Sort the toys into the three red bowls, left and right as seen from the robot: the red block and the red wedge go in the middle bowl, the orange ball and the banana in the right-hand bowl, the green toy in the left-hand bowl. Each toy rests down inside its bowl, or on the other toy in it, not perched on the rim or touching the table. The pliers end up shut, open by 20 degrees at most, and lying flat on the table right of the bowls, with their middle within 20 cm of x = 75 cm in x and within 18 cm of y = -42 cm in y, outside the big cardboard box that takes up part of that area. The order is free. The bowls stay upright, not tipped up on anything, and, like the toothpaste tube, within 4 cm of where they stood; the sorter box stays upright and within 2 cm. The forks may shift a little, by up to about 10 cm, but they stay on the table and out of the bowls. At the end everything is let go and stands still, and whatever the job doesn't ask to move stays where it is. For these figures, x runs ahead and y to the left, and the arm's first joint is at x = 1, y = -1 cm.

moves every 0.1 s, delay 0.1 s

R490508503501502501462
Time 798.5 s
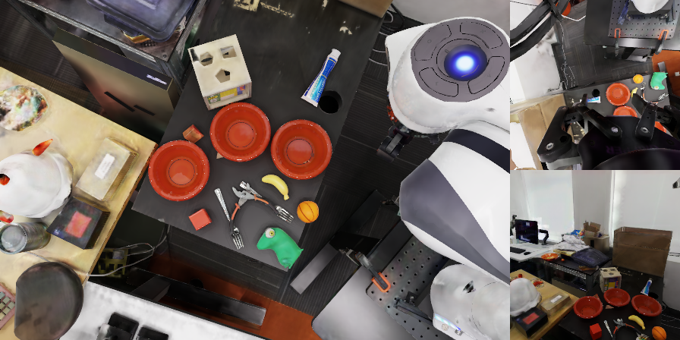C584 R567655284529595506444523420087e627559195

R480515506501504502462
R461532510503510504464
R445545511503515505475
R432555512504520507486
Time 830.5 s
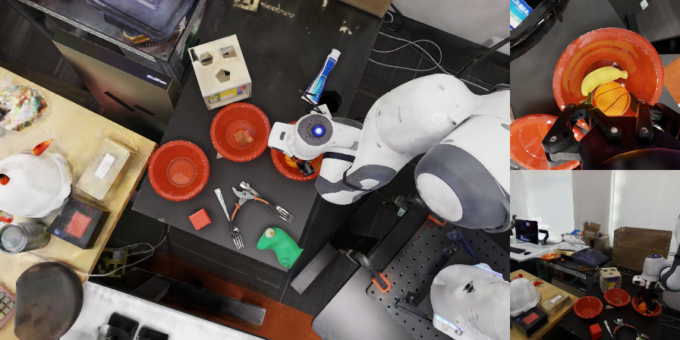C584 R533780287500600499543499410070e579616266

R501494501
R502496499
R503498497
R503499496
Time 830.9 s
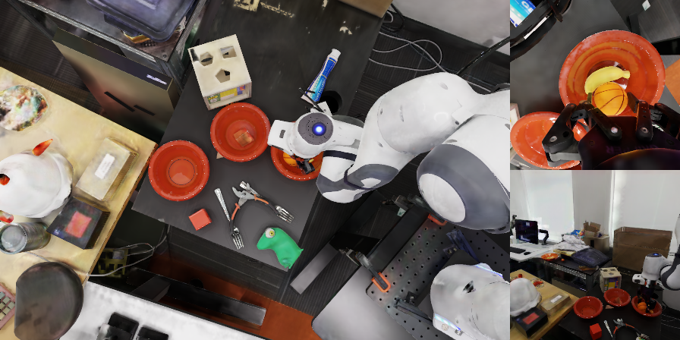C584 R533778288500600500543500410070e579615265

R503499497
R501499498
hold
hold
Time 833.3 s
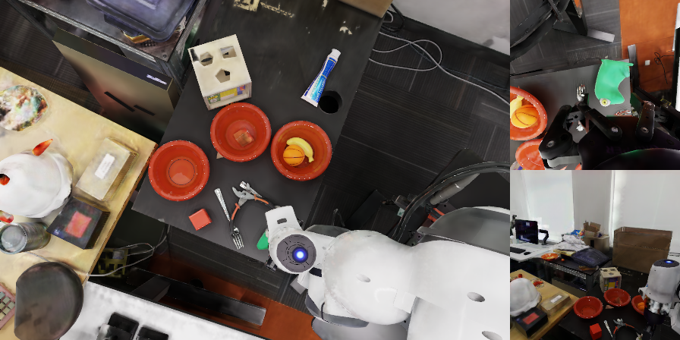C584 R521762225501600497445498416082e557595221

R497499504503505501500
R497499508503503502500
R498499508502502502500
R497499507502502502500
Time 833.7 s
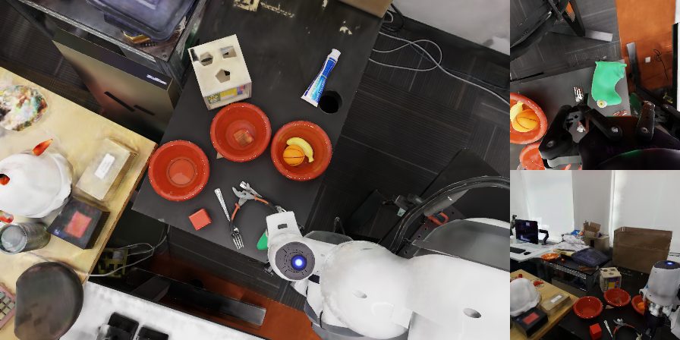C584 R521762224501600498443499418082e556595219

R497499506
R497499505
R498500503
hold
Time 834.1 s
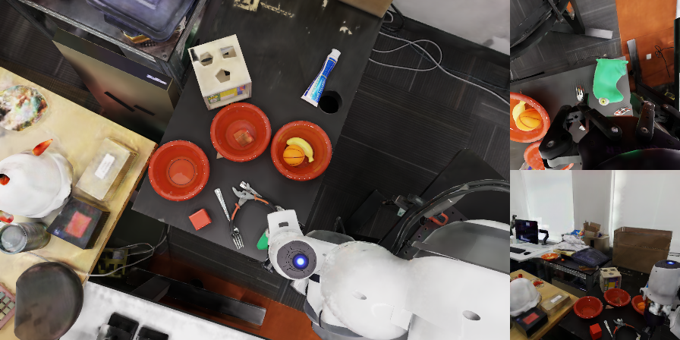C584 R521762226500600499441499420082e556595218

hold
hold
hold
hold
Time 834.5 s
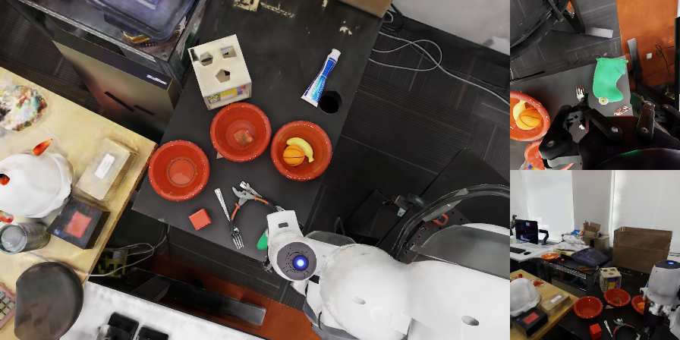C584 R520762226499600500441499419082e556595218

hold
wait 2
R500509501
R499517502500501500500
R498526502
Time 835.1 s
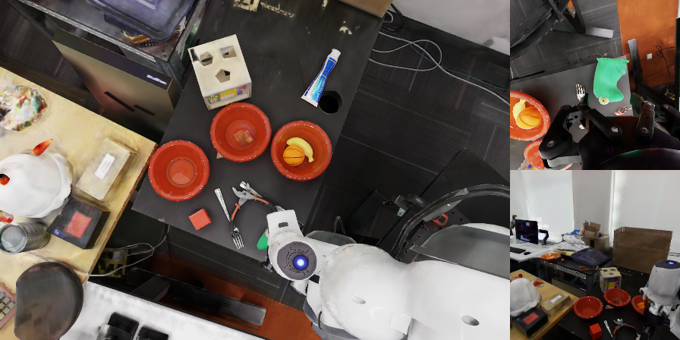C584 R521762226499600500441499419082e555596218

R497534502
R496537501
R495537501
R494535501
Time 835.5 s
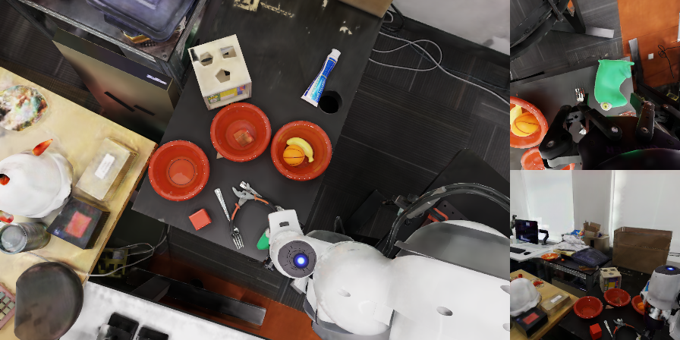C584 R522768226500600500441500419082e553600218

R494533501
R494531501
R494529501
R495523501
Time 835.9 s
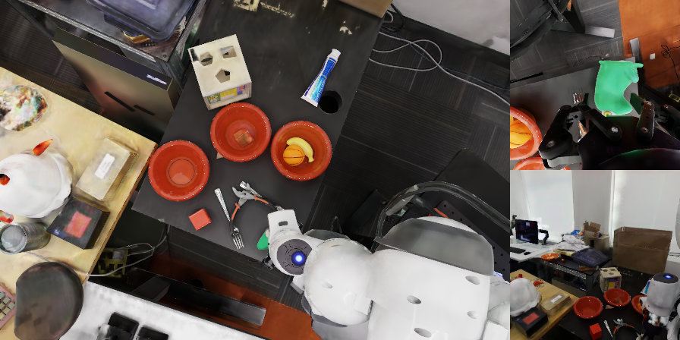C584 R521775226500600500441500419082e549607219

R496517501
R497512500
R498509500
R498507500
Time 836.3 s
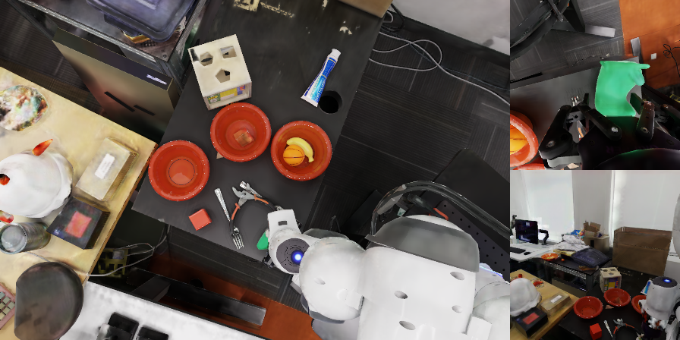C584 R522778226500600500441499419082e548610220

R498507500
R498507499
R498507499
R498507499500501499460
R498507499500501499460
R498506499500500500460
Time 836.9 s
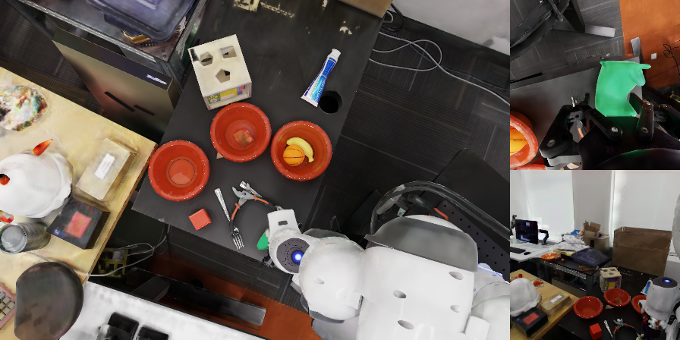C584 R521778226500600500441500419069e548610219

R499504499500500500460
R500503500500501499460
R500503499500501499460
R500503499500500500460
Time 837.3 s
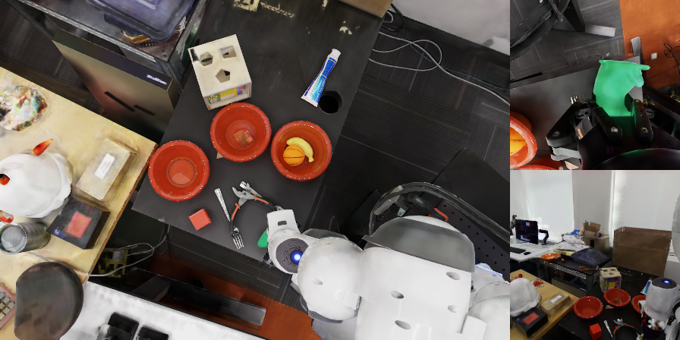C584 R521779226500600500441500419056e548611219

R500503499500500500460
R500503499
R500503499
R500503499
R500503499
R500503499
R500503499
R500503499
R500503499
R500503499
R500503499
R500503499
R500503499
R502492499
R504480499
R504462499
R504445499
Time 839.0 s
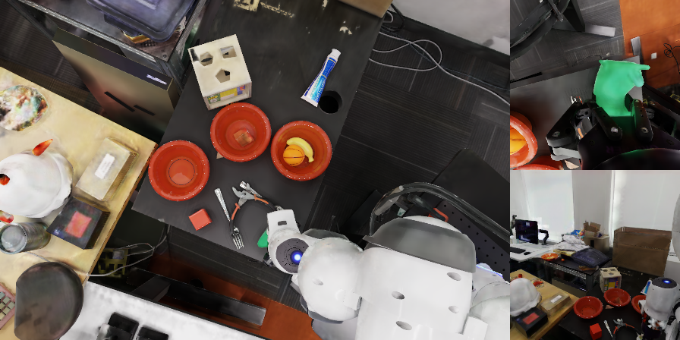C584 R521778226499600500441500420056e549608219

R492431508500500501490
R482423517501500501490
R466437531502499501490
R455454542502499502490
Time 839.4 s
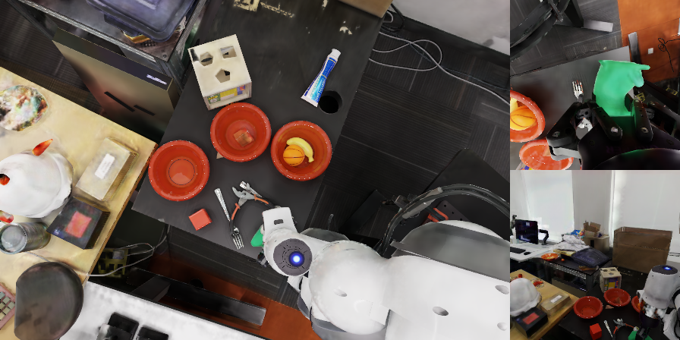C584 R513762230495600502440499420056e554599219

R446473550503499503490
R439488555503498503490
R435497557504498504490
R432502557505498504490
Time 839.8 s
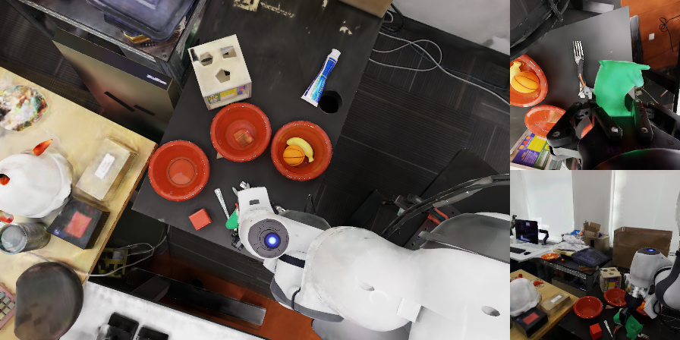C584 R495754245489599506441498420056e556596222

R430506556505498504490
R429507556505497504490
R428507558505497504490
R428507560505498504490
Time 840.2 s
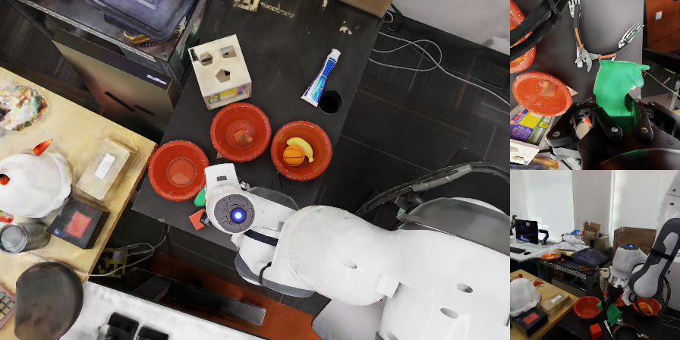C584 R474754259482598511442499419056e552605226

R430509560504498504490
R431511559504498503490
R440520551502498502490
R448527544
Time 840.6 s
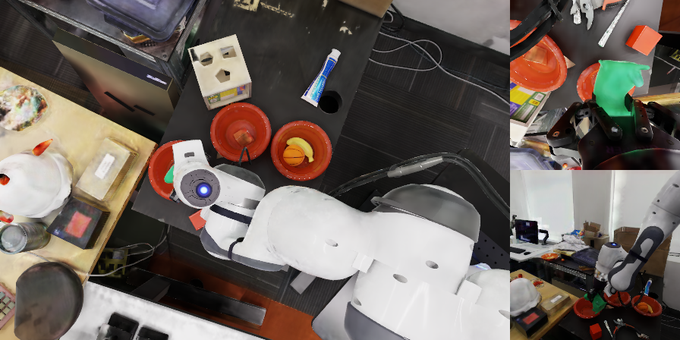C584 R457755273478596515443500418056e549617230

R465530531
R478530523
R488526516
R494521513
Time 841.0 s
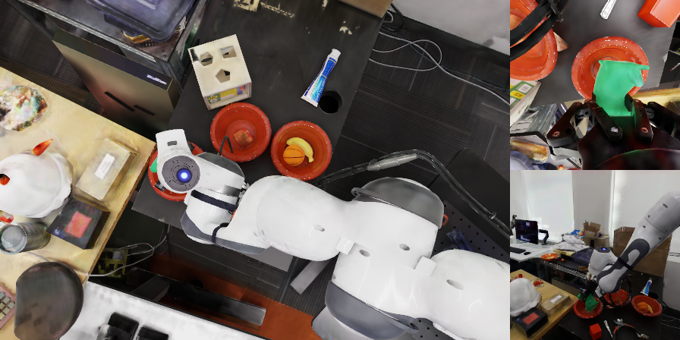C584 R447764279477596515443500418056e547633233

R496516512
R498514512
R499512511
R500512511
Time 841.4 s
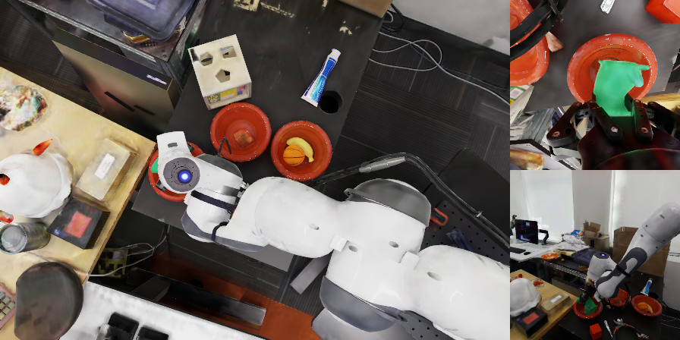C584 R446770279476596515444500417056e547639233

R501508511
R502503510
R506503509
R507503508
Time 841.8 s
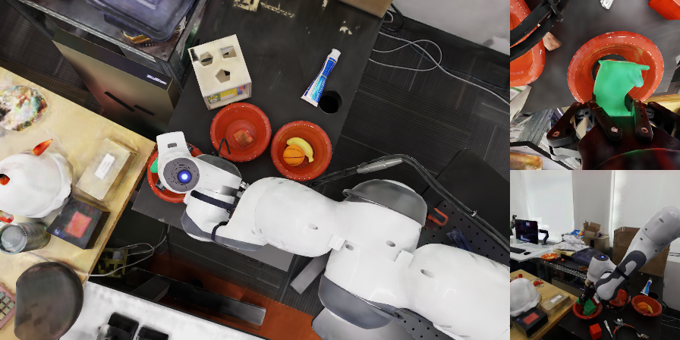C584 R445771280476596516444499417056e547642233

R507503508499501498520
R507503508499501498520
R507503508499501498520
R507503508499501498514
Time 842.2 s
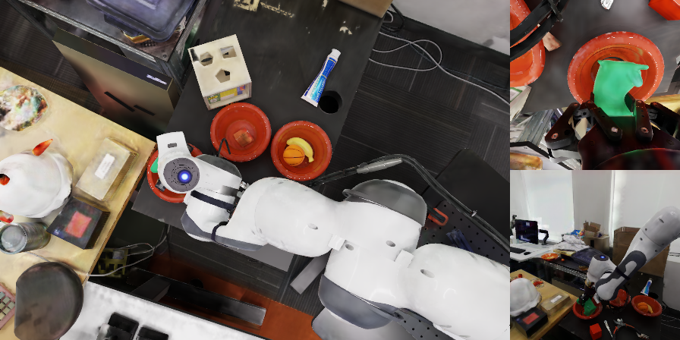C584 R445772279476596516444500417071e547642233

R505500509
R504498509
R502498506
R501498503
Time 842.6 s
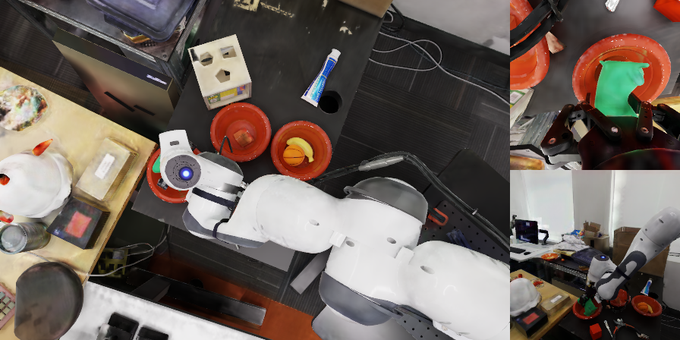C584 R447772282477596515443500418075e547643234

hold
R500499498
R500500498
hold
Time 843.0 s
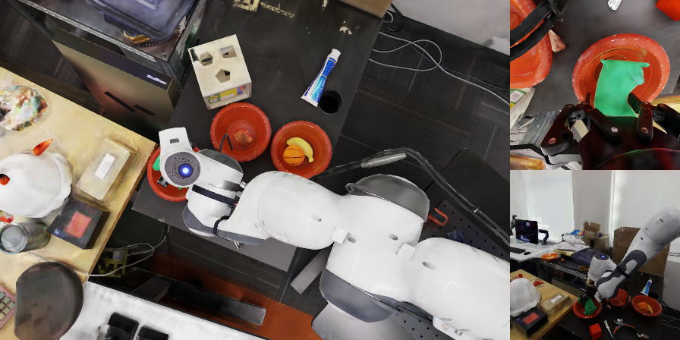C584 R447772282478596515443500418075e547642235

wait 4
R504490498
R508481496
R513462492
R517446488
R526441467496506498500
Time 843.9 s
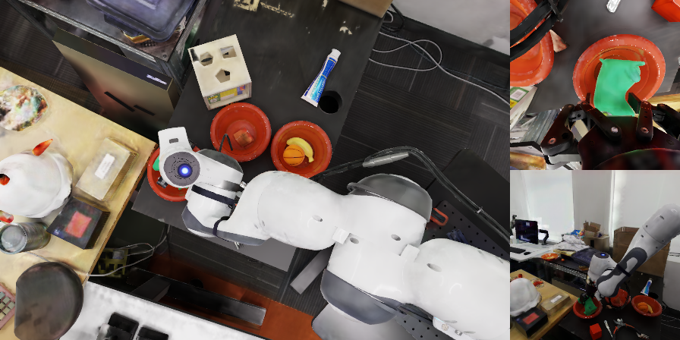C584 R447767281478596515443499418075e548636234

R534444447493512495500
R541460427490519492500
R545474414488525489500
R544490415488528488500
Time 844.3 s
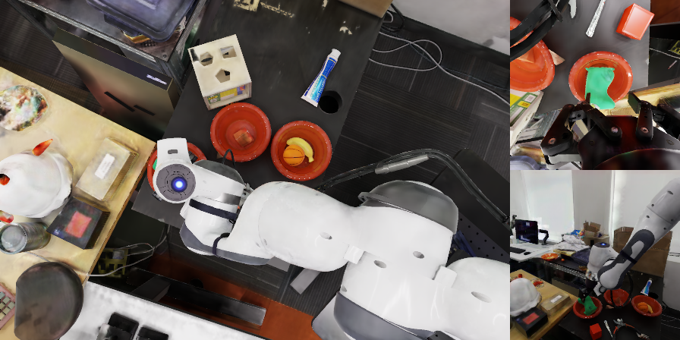C584 R451756268483598511434496425075e548622229

R542499421489528488500
R532514446492524490500
R523525468494520492500
R517527489497515494500
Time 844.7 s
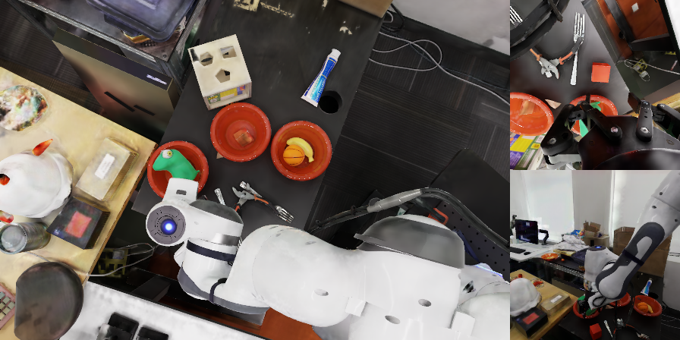C584 R460758242497600501416498446075e546615219

R512527500498511496500
R506519504499507498500
R500512504500504500500
R497505503
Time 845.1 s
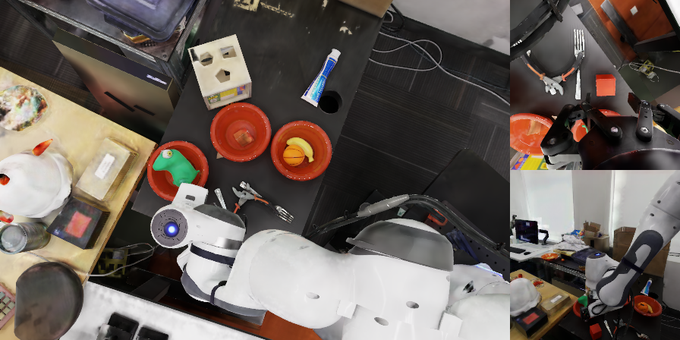C584 R464764241501600500412501452075e545617218

R496502502
R497501502
R497501502
R498502502
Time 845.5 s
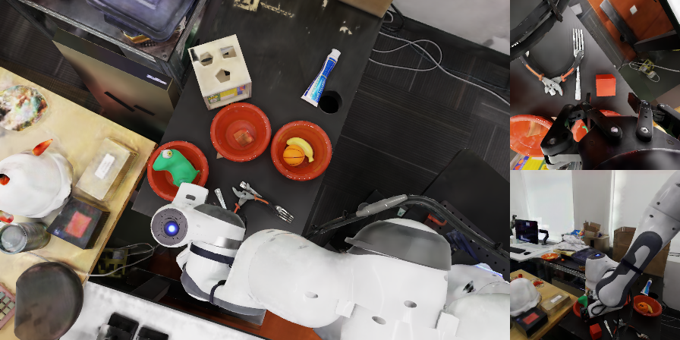C584 R464764241501600500412500453075e545618218

R498502501
R499502501
hold
hold
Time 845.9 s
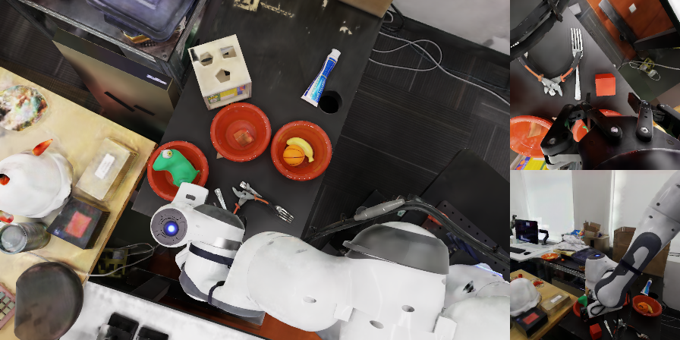C584 R464765242500600500411501455075e544619217

hold
hold
hold
hold
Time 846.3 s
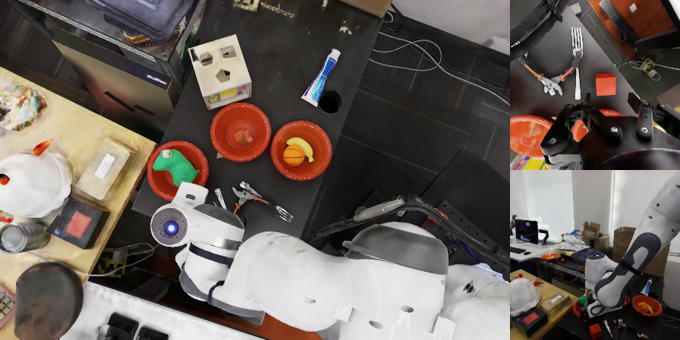C584 R464765242500600500411501454075e544619217

hold
R498510500499498500500
R497520500499496500500
R497527500499496500500
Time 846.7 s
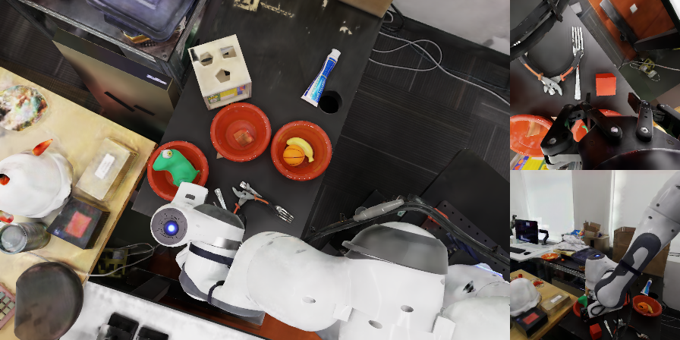C584 R463765242501600500412501453075e544620217

R498531500499496501500
R497531501
R497530501
R496526500
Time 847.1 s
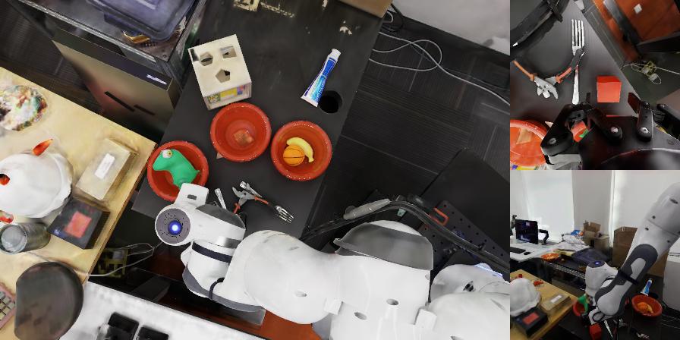C584 R464774242501600501414501449075e543626217

R496524500
R496516499
R497509498
R498503498
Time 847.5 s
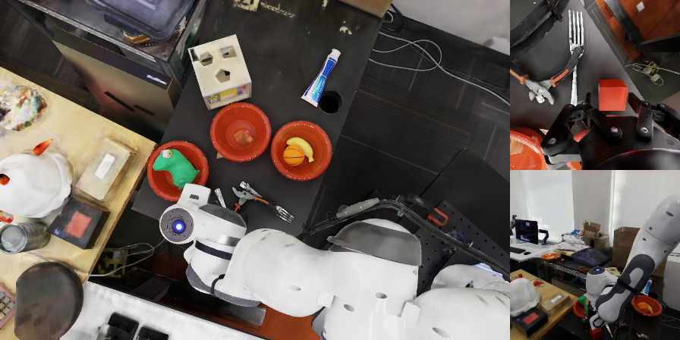C584 R464781243501600501414501449075e542632218

R498500498
R498499497
R499499497
R499499497
R500499498
R501499499499500500460
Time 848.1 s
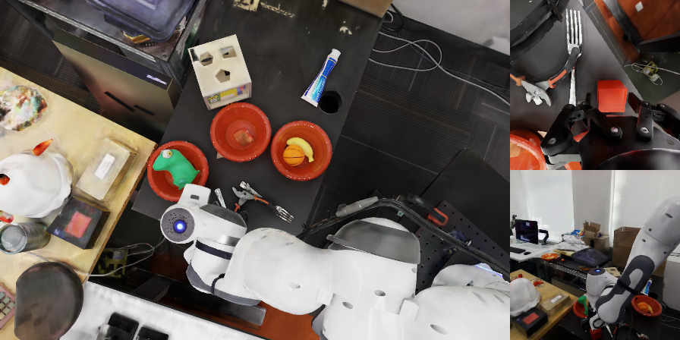C584 R464781242500600500414500449075e542632218

R501499499500500500460
R501499499500500499460
R501499499501500499460
R501499500501500499460
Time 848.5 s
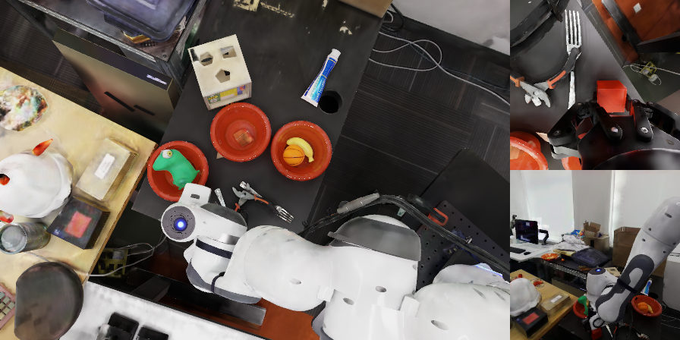C584 R464781242499600499414499450047e542632219

R502499500501500499460
R502499500501500499460
R502499500501500499460
hold
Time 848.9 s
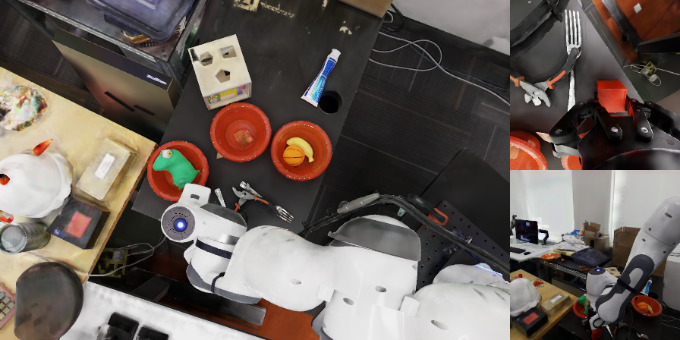C584 R464781242500600499414499449047e542632219

hold
hold
hold
hold
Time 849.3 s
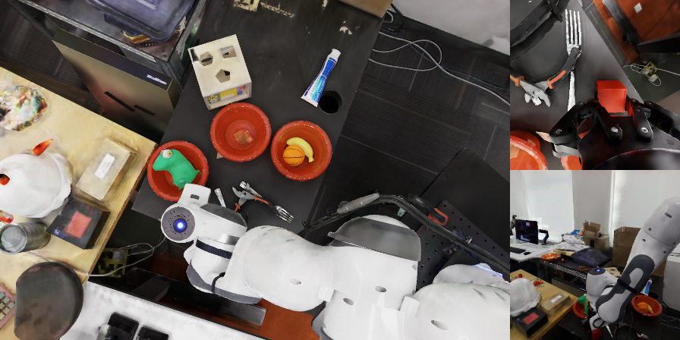C584 R464781242500600500414499449047e542632219

hold
hold
hold
R502499501
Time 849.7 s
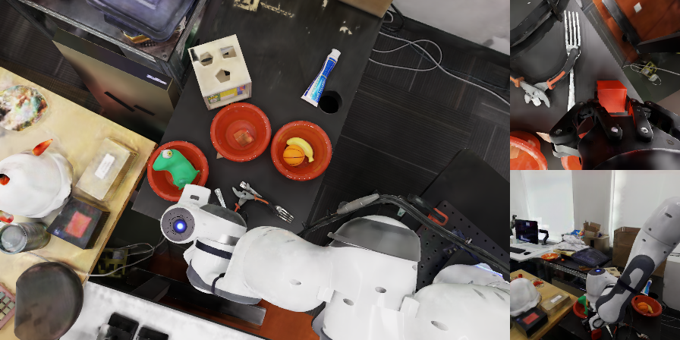C584 R464781241500600500414500449047e542632219

R502499502
R502499502
R502500501
R501500501
hold
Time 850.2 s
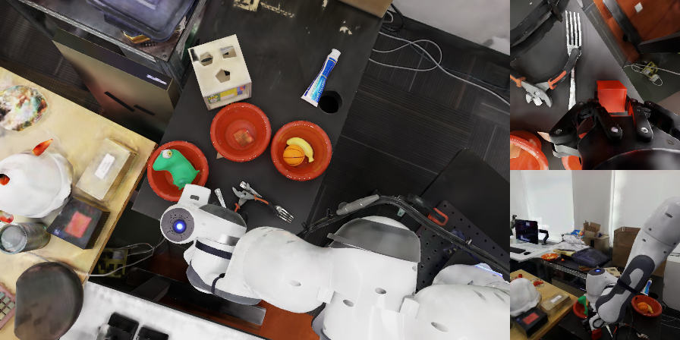C584 R464781242500600500414500449047e542632219

hold
R502489499
R503479498
R503458499
R502441499
R511437521
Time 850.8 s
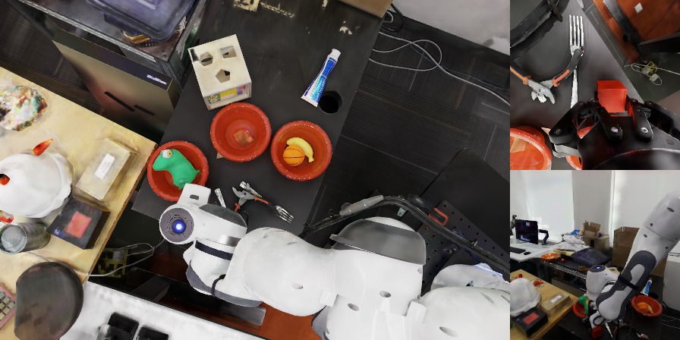C584 R464774242500600500414500449047e544626219

R520440542499501500490
R529459564
R534478578498501500490
R535493585
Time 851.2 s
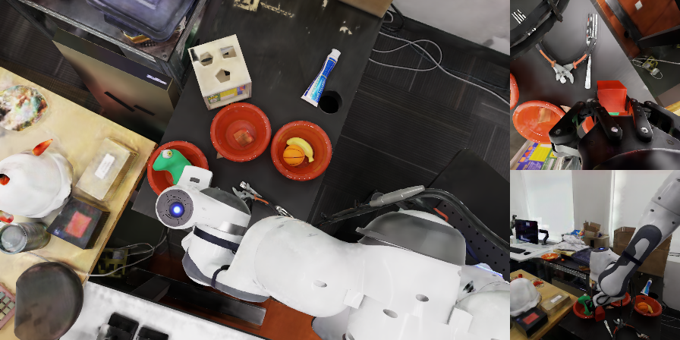C584 R470758258501600501412502452047e548614224

R532501585498501501490
R528502582
R524502581498500502490
R519504580
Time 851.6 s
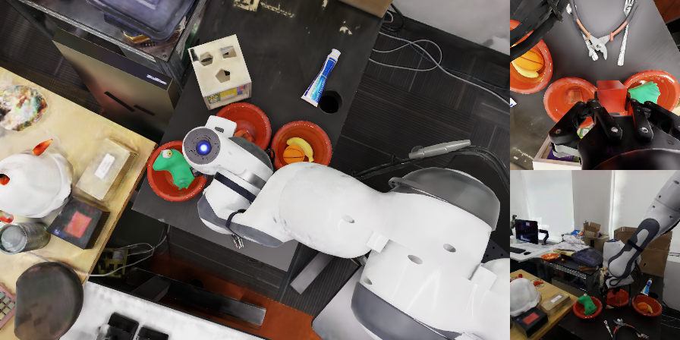C584 R483758285502600501410503456047e554613237

R515508581498499503490
R508522570499499503490
R501535559499499503490
R492543536499498503490
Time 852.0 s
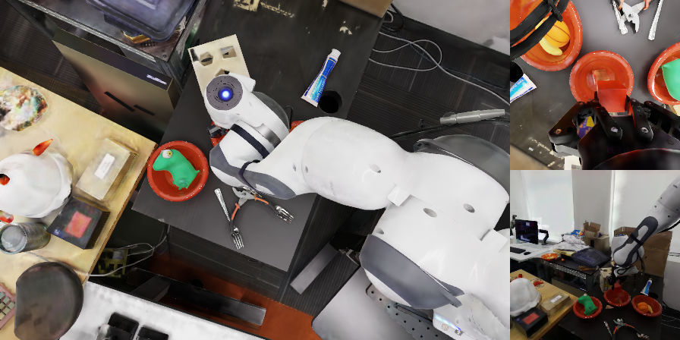C584 R493758307503600501410503457047e558618246

R486546519499497503490
R482543508499497503490
R482539504499497504490
R483534505499498504490
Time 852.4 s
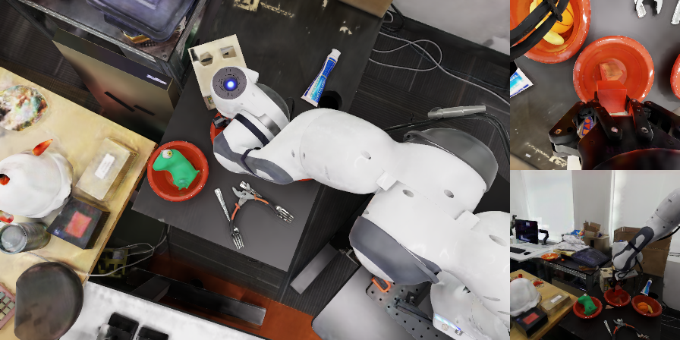C584 R493769311504600500410503457047e558627250

R484530506499498504490
R486522506499498504490
R488516505499498504490
R489511504499499504490
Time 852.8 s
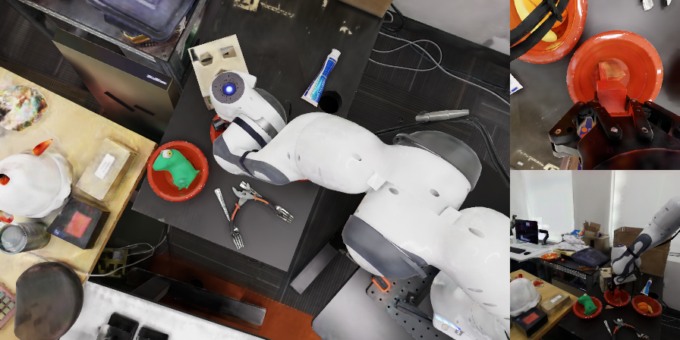C584 R492775311504600500410504456047e557633250

R490507503499499504490
R490507503499499504514
R490507503499499504513
R490507503499499504513
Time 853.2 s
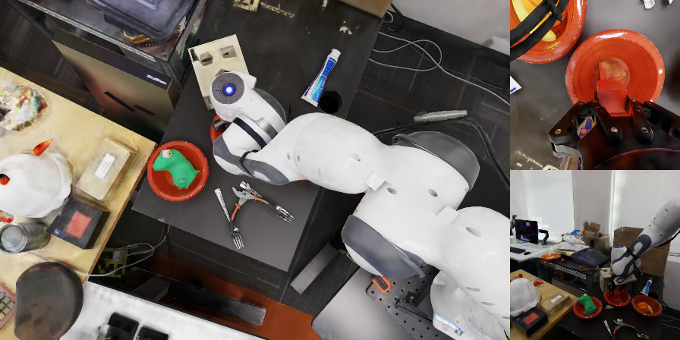C584 R492775311504600500410504456052e557634250

R490507503499499504508
R490507503499499504500
R491507503499499504500
R494506503499499503500
